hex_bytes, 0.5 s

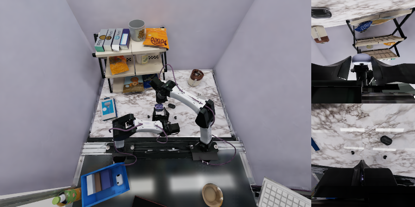R 31 791 466, -12 92 38, 99 9 9, 0. L 24 799 403, -17 38 91, -98 -15 -13, 63. Camera 964, 0 87 49, 100 0 0

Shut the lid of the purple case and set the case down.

7C87FF7398008057F9FFF800800800800800800C9A
